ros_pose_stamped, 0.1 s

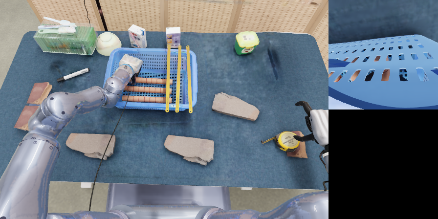R 329 -428 127, 42 54 -73, 87 -1 49, 97, tips -38 76 131, -48 156 134, -46 76 90, -56 72 72, -63 75 50. L 580 140 16, -16 -28 -95, 97 -22 -10, 22, tips 21 96 110, 46 116 134, 39 78 83, 46 78 64, 56 80 46. Camera 18 2 826, 46 1 -89, 0 -100 -2
right_pose: {position: {x: 0.3294, y: -0.4281, z: 0.1269}, orientation: {x: -0.610, y: -0.702, z: -0.368, w: 0.023}}
right_gripper: {position: 0.0970}
right_thumb: {thumb_x: -0.0381, thumb_y: 0.0758, thumb_z: 0.1312}
right_index: {index_x: -0.0482, index_y: 0.1559, index_z: 0.1342}
right_middle: {middle_x: -0.0458, middle_y: 0.0757, middle_z: 0.0898}
right_ring: {ring_x: -0.0560, ring_y: 0.0723, ring_z: 0.0721}
right_little: {little_x: -0.0633, little_y: 0.0746, little_z: 0.0505}
left_pose: {position: {x: 0.5802, y: 0.1399, z: 0.0160}, orientation: {x: 0.765, y: 0.623, z: -0.151, w: 0.059}}
left_gripper: {position: 0.0222}
left_thumb: {thumb_x: 0.0209, thumb_y: 0.0960, thumb_z: 0.1098}
left_index: {index_x: 0.0463, index_y: 0.1158, index_z: 0.1337}
left_middle: {middle_x: 0.0386, middle_y: 0.0784, middle_z: 0.0825}
left_ring: {ring_x: 0.0463, ring_y: 0.0784, ring_z: 0.0636}
left_little: {little_x: 0.0563, little_y: 0.0803, little_z: 0.0463}

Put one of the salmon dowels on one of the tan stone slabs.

right_pose: {position: {x: 0.3415, y: -0.4016, z: 0.1344}, orientation: {x: -0.610, y: -0.708, z: -0.352, w: 0.054}}
left_pose: {position: {x: 0.5785, y: 0.1397, z: 0.0368}, orientation: {x: 0.766, y: 0.622, z: -0.151, w: 0.058}}
left_gripper: {position: 0.0044}
left_index: {index_x: 0.0462, index_y: 0.1156, index_z: 0.1337}
